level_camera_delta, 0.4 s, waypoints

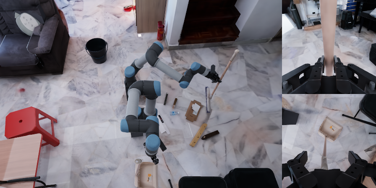R 62 1175 268, 0 100 -1, 51 0 -86, 85. L 721 1250 951, 88 43 -21, -25 4 -97, 18. Camera 1971, 0 84 54, 100 0 0

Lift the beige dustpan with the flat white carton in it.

R430481474500542500501 L500500500500500500483
